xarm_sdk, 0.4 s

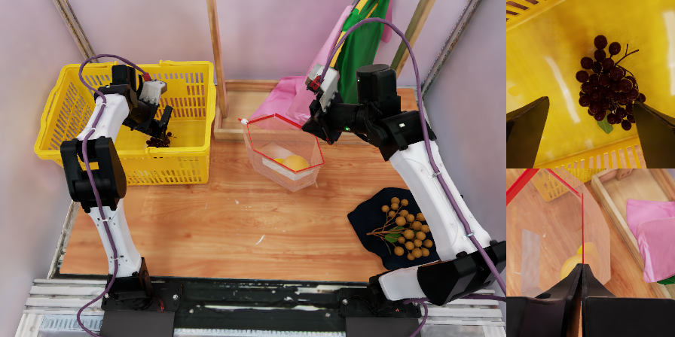R 323 -99 331, 46 75 -48, 87 -49 6, 1. L 473 345 98, 43 -14 -89, -37 -93 -4, 89. Camera -167 0 971, 51 3 -86, 3 -100 -1
right.set_servo_cartesian([322.7, -99.1, 331.2, 172.4, -61.0, 67.3])
right.set_gripper_position(13)
left.set_servo_cartesian([473.0, 344.6, 98.5, -177.7, -26.5, -22.9])
left.set_gripper_position(845)

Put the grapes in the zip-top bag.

right.set_servo_cartesian([322.5, -98.9, 331.2, 172.5, -61.0, 67.3])
right.set_gripper_position(0)
left.set_servo_cartesian([484.4, 336.2, 97.4, -181.1, -29.6, -19.3])
left.set_gripper_position(850)
